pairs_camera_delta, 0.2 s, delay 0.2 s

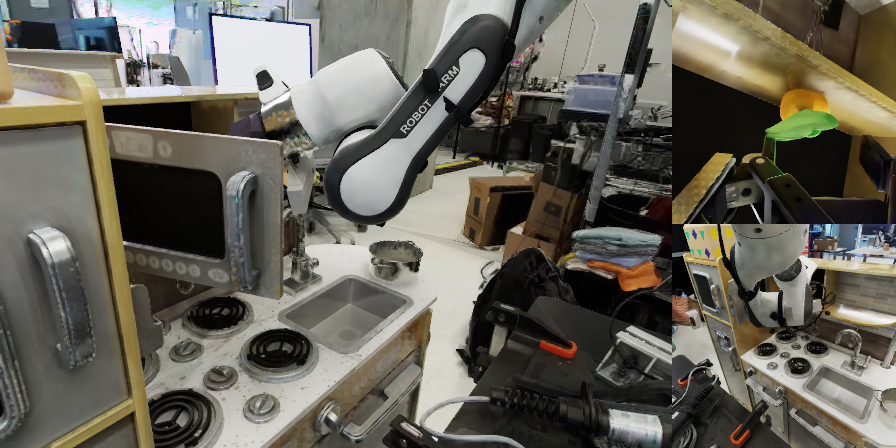R -228 -62 626, -88 37 30, -6 54 -84, 65. Camera 476, 4 -93 -36

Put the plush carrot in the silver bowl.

position x=-44 y=+19 z=+24 rotation rx=+0.0 ry=+0.3 rz=+0.4 grip=+1
